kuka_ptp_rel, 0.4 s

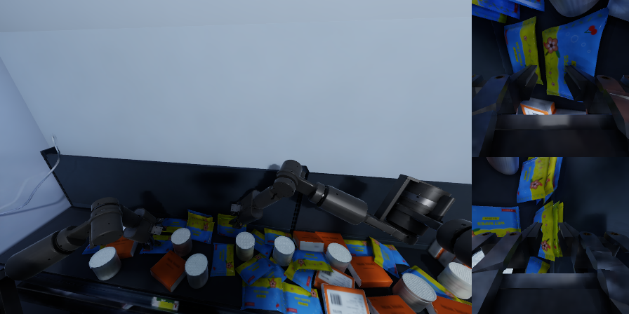R joints -16 86 22 -73 55 70 -25, 606 5 117, 43 41 -80, 90 -12 43, 25. L joints -123 -65 144 -115 -23 95 38, 581 322 36, 43 -6 -90, -89 12 -43, 43. Torso joints 284. Base. Camera 107 -1 653, 90 -1 -44, 0 -100 1

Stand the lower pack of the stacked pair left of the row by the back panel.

R: GRIP(26.4)
L: PTP_REL {A1 -0.09, A2 0.57, A3 -0.33, A4 -1.10, A5 -0.63, A6 0.83, A7 -0.15}
L: GRIP(43.6)
SET_base({forward 0.0, left 0.0, turn_left -0.18})
